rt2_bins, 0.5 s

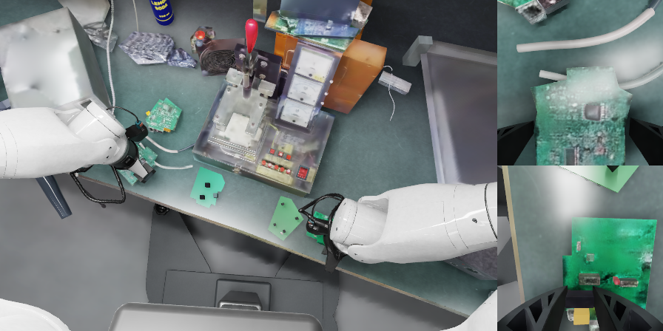R 196 -211 21, 0 1 -100, 95 -31 0, 21. L 356 283 29, 12 1 -99, -61 -79 -8, 89. Camera 112 -17 884, 29 2 -96, 7 -100 0

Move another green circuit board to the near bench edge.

0 128 128 127 128 128 130 84 128 128 127 128 128 128 76
